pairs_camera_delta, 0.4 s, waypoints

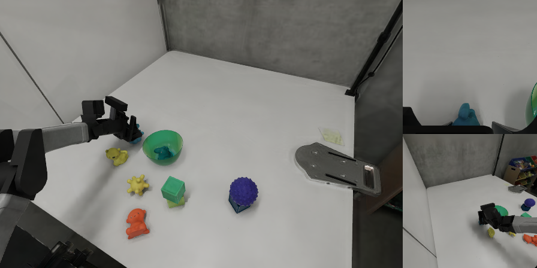R -274 -6 857, 53 -15 83, 80 40 -44, 57. Camera 668, -3 -69 -72

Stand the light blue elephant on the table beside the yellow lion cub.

position x=+0 y=-4 z=-2 rotation rx=+0.5 ry=-0.1 rz=-0.1 grip=-1
